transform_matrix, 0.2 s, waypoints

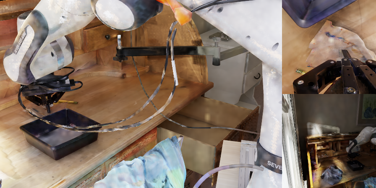R 692 -243 205, 11 -28 -95, 84 55 -6, 0. Camera 108 661 715, 26 -88 -40, -96 -28 0
matrix: -0.538 0.836 0.109 0.692 0.791 0.545 -0.276 -0.243 -0.290 -0.062 -0.955 0.205; gripper: 0.000

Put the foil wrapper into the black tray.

matrix: -0.633 0.750 0.190 0.700 0.706 0.661 -0.256 -0.243 -0.318 -0.028 -0.948 0.236; gripper: 0.040
